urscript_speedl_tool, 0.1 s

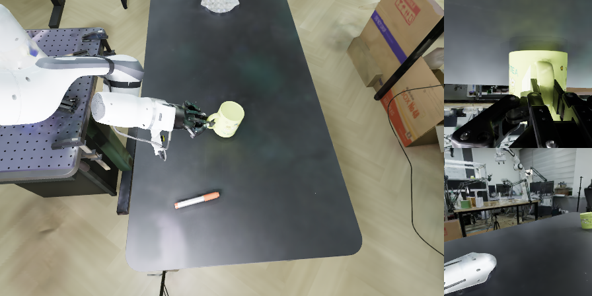R -30 692 462, 79 56 25, -30 -1 95, 18. Camera 768, 1 89 46, 100 -2 0

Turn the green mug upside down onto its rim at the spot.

speedl(in_tool([0.026, 0.000, 0.001, 0.01, 0.01, -0.02]), a=5)
rq_move(254)
